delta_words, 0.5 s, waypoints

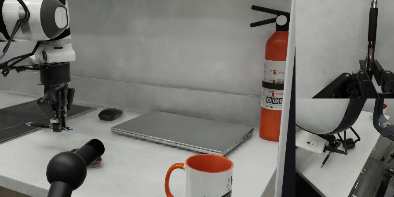R -225 278 896, 1 100 4, 33 -4 94, 14. Camera 350, 0 23 97, 100 0 0

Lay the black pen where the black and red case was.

R left 27 down 33 away 27 tipnear 2 cw 3 tipleft 1 close 13
